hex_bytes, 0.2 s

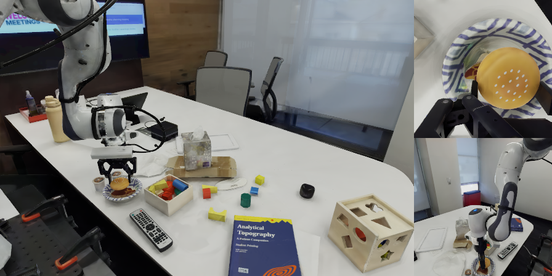R -343 579 829, -1 100 -8, -99 -2 -11, 70. Camera 642, 0 43 90, 100 1 0

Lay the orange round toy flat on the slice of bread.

7FE7FE7FA800800800A8C
